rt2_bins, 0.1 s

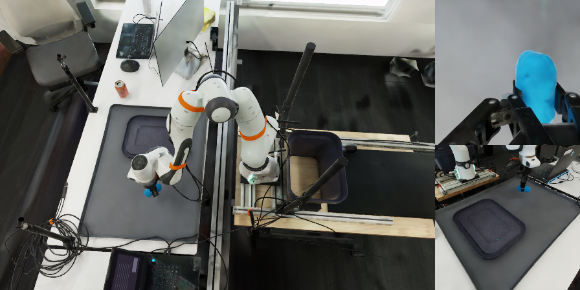R 507 177 81, 1 2 -100, -54 84 1, 36. Camera 162 598 1485, 2 -45 -89, -100 -7 1

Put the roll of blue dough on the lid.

0 128 128 128 128 128 128 255
